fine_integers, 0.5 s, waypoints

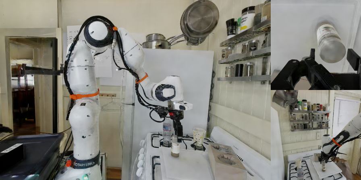R 478 23 141, 14 -5 -99, 33 94 0, 60. Camera 76 -618 456, 22 97 -8, 97 -22 5
47817,2262,14109,5071,29552,-367,6040

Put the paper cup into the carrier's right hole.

48603,2777,17822,3486,28898,-95,8660
